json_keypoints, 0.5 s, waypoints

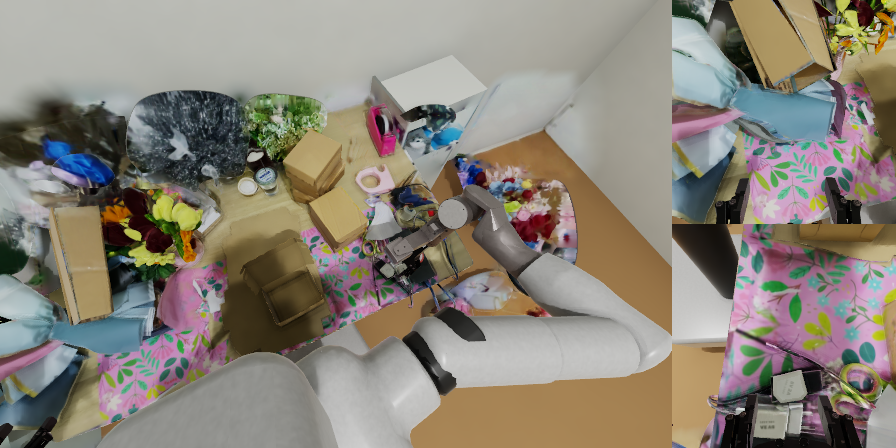R 182 -371 81, 2 46 -89, 100 -5 0, 57. L 261 426 255, 74 -35 -58, -40 -91 3, 70. Camera 73 -107 861, 36 -22 -91, -53 -85 0
{"right": {"points": [179.0, -426.5, 187.5, 143.3, -369.5, 81.0, 219.8, -373.1, 81.0]}, "left": {"points": [172.5, 467.1, 324.5, 243.2, 384.4, 256.6, 279.7, 466.9, 254.1]}}

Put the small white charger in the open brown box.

{"right": {"points": [183.7, -410.6, 151.4, 146.2, -354.7, 45.1, 222.1, -356.1, 44.7]}}
